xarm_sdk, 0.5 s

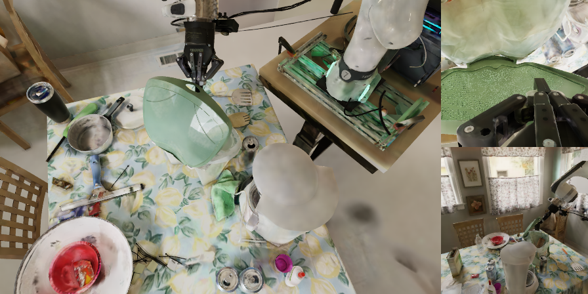R 543 -169 376, 47 48 -74, -45 85 27, 0. Camera 808 215 962, -30 -34 -89, -76 65 1
arm.set_servo_cartesian([542.6, -169.3, 376.1, 160.2, 37.8, -164.6])
arm.set_gripper_position(0)

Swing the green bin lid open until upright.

arm.set_servo_cartesian([611.3, -153.1, 417.2, 174.2, 21.2, -165.6])
arm.set_gripper_position(4)
